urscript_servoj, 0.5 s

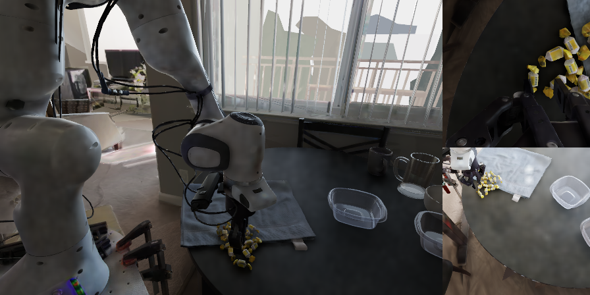R joints 38 15 -49 -155 39 160 4, 370 -121 67, -1 2 -100, 77 64 1, 30. Camera 55 -508 557, 51 76 -40, 83 -55 0
servoj([0.6665, 0.2584, -0.8475, -2.7053, 0.6792, 2.7977, 0.0746])
rq_move(168)

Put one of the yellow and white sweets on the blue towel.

servoj([0.5735, 0.3145, -0.7418, -2.6840, 0.7646, 2.8389, 0.0400])
rq_move(170)
